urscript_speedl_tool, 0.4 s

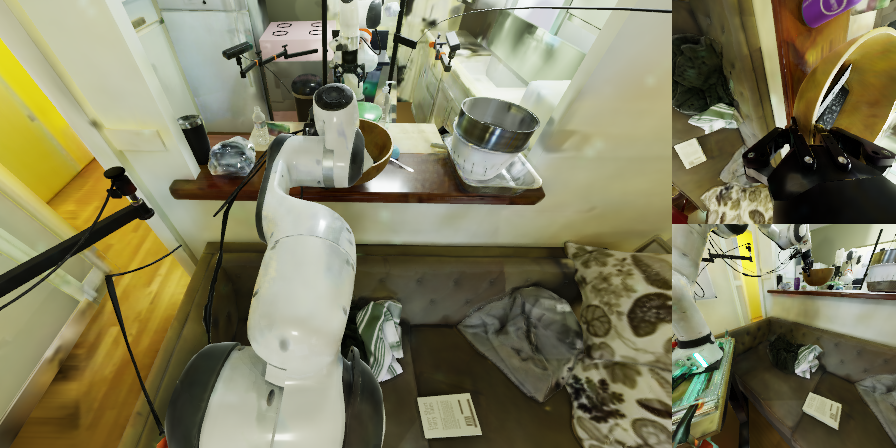R 26 503 631, 8 88 46, 15 -47 87, 18. Camera 967, 0 75 66, 100 0 0

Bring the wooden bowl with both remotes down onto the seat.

speedl(in_tool([-0.018, -0.097, -0.059, 0.01, 0.02, -0.04]), a=5)
rq_move(255)
